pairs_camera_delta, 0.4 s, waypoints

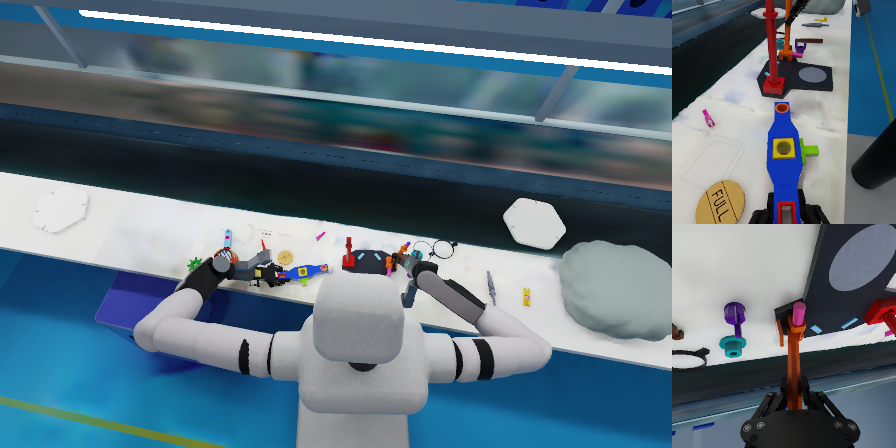R 225 112 1279, -12 -17 98, -98 -15 -15, 16. L -189 195 1341, 77 17 61, 18 86 -47, 28. Camera 1297, -2 -47 -88

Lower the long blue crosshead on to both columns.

R: position x=-7 y=-1 z=-1 rotation rx=+0.2 ry=+3.2 rz=-2.2 grip=-16 | L: rotation rx=+0.0 ry=+0.0 rz=+0.1 grip=-28
